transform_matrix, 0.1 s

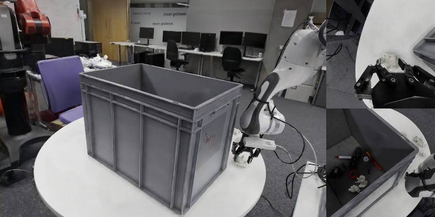R 417 -88 23, 8 3 -100, 80 59 8, 64. Camera 185 886 649, 56 -74 -37, -78 -62 5
matrix: -0.593 0.801 0.084 0.417 0.805 0.593 0.028 -0.088 -0.028 0.084 -0.996 0.023; gripper: 0.064

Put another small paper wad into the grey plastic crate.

matrix: -0.586 0.806 0.085 0.423 0.810 0.585 0.038 -0.089 -0.019 0.091 -0.996 0.019; gripper: 0.023
